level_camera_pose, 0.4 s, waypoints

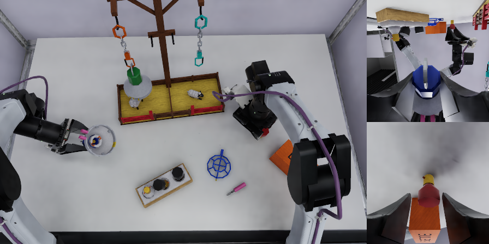R 227 848 309, 1 100 0, 71 0 70, 51. L -271 772 246, 81 58 -12, 18 -4 98, 36. Camera 899, -2 93 37, 100 2 0
R557712327501600500571500570051 L432693312581558488518496598036

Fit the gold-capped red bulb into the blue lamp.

R557711327501600500571500570000 L433693311581558487520495598000
